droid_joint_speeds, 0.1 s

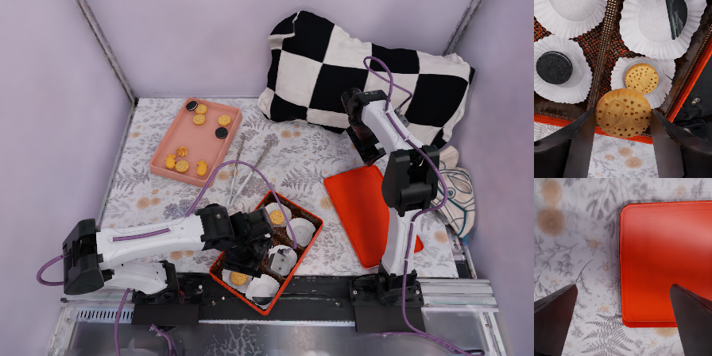R joints 11 120 106 -73 30 82, 413 -281 122, 14 -48 -87, -95 -30 1, 89. L joints -71 73 54 -56 13 36, 62 82 119, -10 -31 -94, -95 32 0, 48. Camera -180 6 971, 50 2 -86, 1 -100 -2

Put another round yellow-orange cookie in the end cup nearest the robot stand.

[0.00, 0.00, 0.00, 0.00, 0.00, 0.00, 0.00, -0.32, 0.19, 0.14, 0.02, 0.03, 0.13, 0.61]
